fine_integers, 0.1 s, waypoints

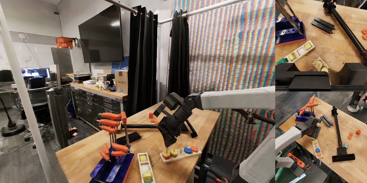R 292 18 91, 51 14 -85, 27 -96 1, 53. Camera 62 454 470, 69 -68 -24, -71 -71 -2
29165,1785,9145,-29271,-4013,-8414,5337

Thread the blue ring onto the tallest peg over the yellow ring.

24220,-3168,10145,-28807,-5934,-7830,5289
